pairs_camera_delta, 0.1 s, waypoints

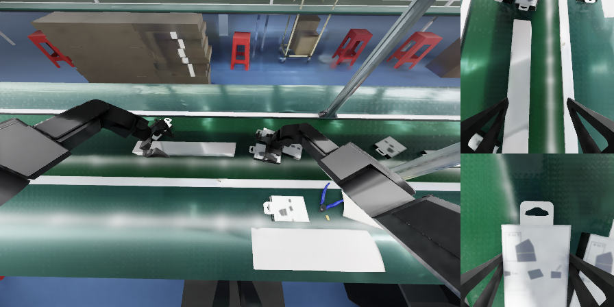R 182 -6 675, -33 42 85, 22 -84 50, 94. L -255 -32 542, 57 42 71, 0 86 -51, 98. Base. Camera 590, 0 -51 -86

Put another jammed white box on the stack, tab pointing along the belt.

R: position x=-8 y=-7 z=-17 grip=-2 | L: position x=+0 y=+0 z=+0 rotation rx=+0.0 ry=+0.1 rz=+0.1 grip=+2 | base forward=+0 left=+0 turn_left=+0.0
